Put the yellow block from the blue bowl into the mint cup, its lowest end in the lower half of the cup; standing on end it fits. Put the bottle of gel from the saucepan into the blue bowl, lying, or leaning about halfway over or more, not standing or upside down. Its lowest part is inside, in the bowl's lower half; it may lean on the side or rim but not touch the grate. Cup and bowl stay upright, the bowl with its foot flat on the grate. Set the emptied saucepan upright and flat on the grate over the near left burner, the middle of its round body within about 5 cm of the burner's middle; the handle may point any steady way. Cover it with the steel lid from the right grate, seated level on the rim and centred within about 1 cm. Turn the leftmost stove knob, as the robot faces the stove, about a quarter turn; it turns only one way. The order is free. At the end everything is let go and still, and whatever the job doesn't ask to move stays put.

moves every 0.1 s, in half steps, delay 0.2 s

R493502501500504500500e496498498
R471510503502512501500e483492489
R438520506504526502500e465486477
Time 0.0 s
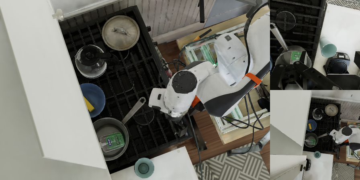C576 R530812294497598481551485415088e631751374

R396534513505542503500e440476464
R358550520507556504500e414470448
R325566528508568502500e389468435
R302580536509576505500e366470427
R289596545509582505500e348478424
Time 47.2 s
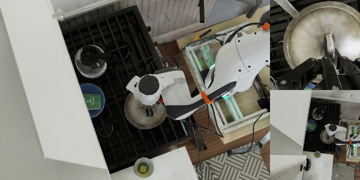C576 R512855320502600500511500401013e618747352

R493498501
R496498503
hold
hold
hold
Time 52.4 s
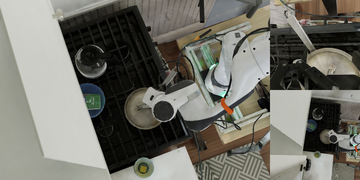C576 R536858326515593533532527409082e626749353

R630674519514484496500e418490484
R616642525511484497500e434494483
R580594520507490499500e457498487
R538548509
R507518499497502505500
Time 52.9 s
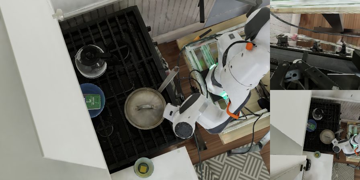C576 R560892328516587546545535418082e611746352

R496508495496504507500
R496506495496504507500
R498506499497504505500
R499504502
R500502504
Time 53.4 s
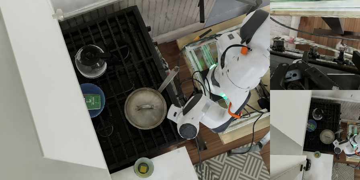C576 R563896328516587546546535418082e608746351

hold
hold
R499498502
R497496501
hold
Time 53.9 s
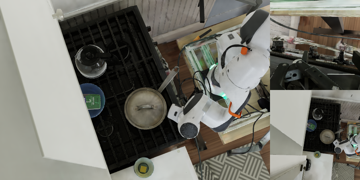C576 R563897329515588546545535418082e608746351

hold
hold
hold
hold
hold
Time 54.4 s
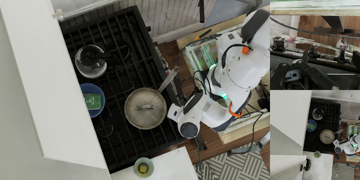C576 R563896329515588546544535418082e609746351

R506516492499498506500
R508534484497498514500
R511548479496496520500
R512558477494496524500
R514560478495498522500
R515560476494498520500
R515556476494500515500
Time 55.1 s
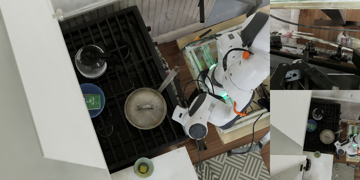C576 R564901326504590544542538418082e608746350

R514552473493500512500
R516548474494502511500
R517546473494502508500
R517542473494502508500
R515542472492502507500
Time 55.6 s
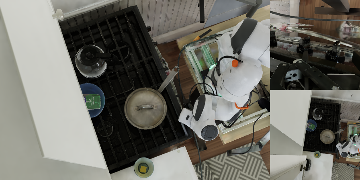C576 R565910324490590542538542418082e599747345

R512540473491502504500
R511542474491502504500
R508542480490502502500
R507544486488504498500
R505546491487504495500
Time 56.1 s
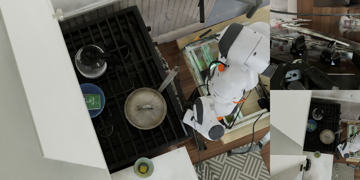C576 R566914322483591539537542417082e590749343

R505546496486504493500
R503544499485504490500
R502544501485504490500
R502540501485504490500
R502540501483504489500
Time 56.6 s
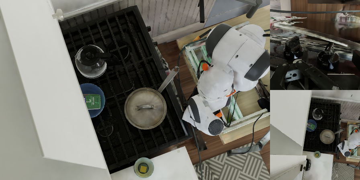C576 R565920323483593532537536414082e580751342

R504536500481506488500
R505532498480506487500
R505528498480506487500
R504526497480504487500
R504524497480504487500
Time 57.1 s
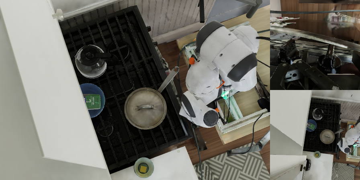C576 R564924324487597522537525411082e571754345

R504524497480504487500
R504524497480504487500
R505524498481506488500
R505524498481506488500
R505524498481504488500
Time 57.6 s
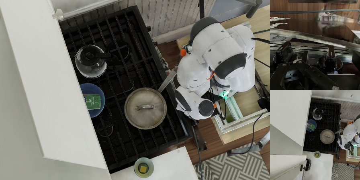C576 R564926325491599512538514409082e565757348

R506520497485504490500
R506518497489504490500
R507514495493504492500
R506512492495502493500
R506510492497502494460
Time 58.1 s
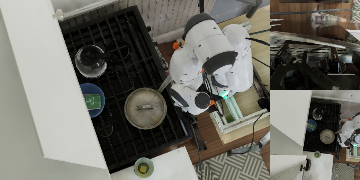C576 R563928326495600504537506407082e559759352

R505510494496502495460
R505508496497502496460
R504508500499502497460
R502504501499500497465
R502502501501500498475
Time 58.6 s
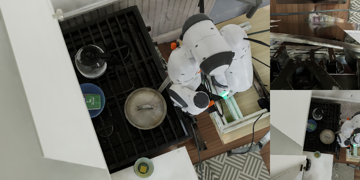C576 R564929325496600502536504407055e558761353

R500500500500500500485
R495500504501500503494
R490498502
R488498501
R488498501
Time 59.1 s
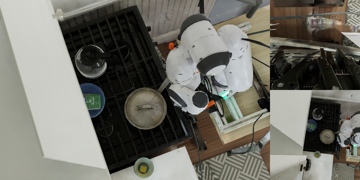C576 R566929325499600502536502407026e556762353

R488498501
R488498501
R488498501
R488498501
R488498501
R488498501
R488498501
R488498501
R488498501
R488498501
R488498501
R488498501
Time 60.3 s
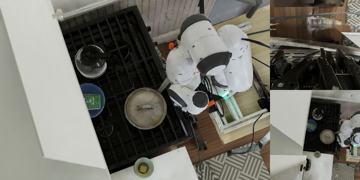C576 R566929325499600501536502407026e556762352

R488498501
R488498505508500502500
R488498510513498500500
R485496510517498502500
R485496510518496505500
R484496510517496507500
R481496510518496509500
R482494509518496509500
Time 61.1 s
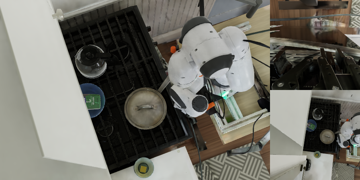C576 R566929325500600508535507407025e558761350

R482494509519496510500
R483494507521496511500
R483494507523496512500
R484494505525494513500
R485494503525494513500
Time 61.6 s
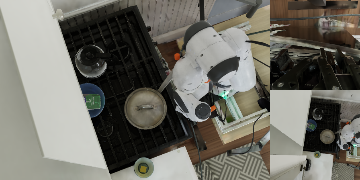C576 R566929325495598518535519408025e561760345

R487494500527494512500
R488496498527494512500
R487496495529494513500
R488498493531492514500
R490500493535492514500
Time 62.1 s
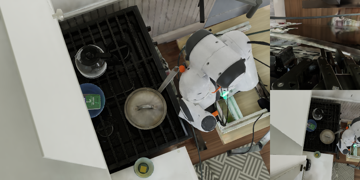C576 R565929326487593533534536413025e564760338

R493500492538492513500
R493500492540492514500
R495500493541492512500
R497500494539494512500
R497500496537494511500
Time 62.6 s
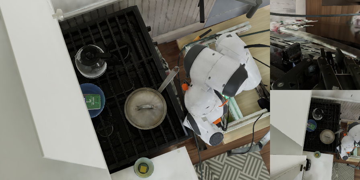C576 R565929326476582552531557424025e564764329

R498498499536494510500
R497494501532496508500
R498496499522496505500
R498496499515498501500
R498496499510498498500
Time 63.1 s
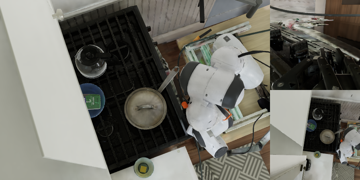C576 R565928327470570565528572436025e562770320

R499498497508498497500
R499498497506498497500
R499498497506498497500
R502496496504500497540
R502494496502500496540
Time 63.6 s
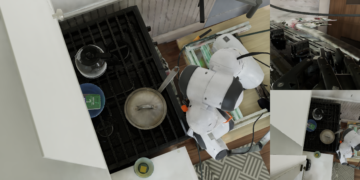C576 R565928327468567567527574438025e562772318

R503494495490498493540
R511494501480498487540
R517498507467498481532
R519496515458500478523
R521496525454502476514
